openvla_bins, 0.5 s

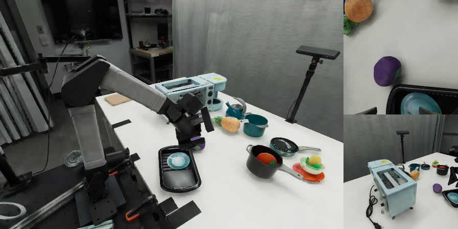R 59 114 738, 44 49 76, 11 80 -58, 71. Camera 564, -3 -87 -49

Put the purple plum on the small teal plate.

143 99 155 86 128 138 255
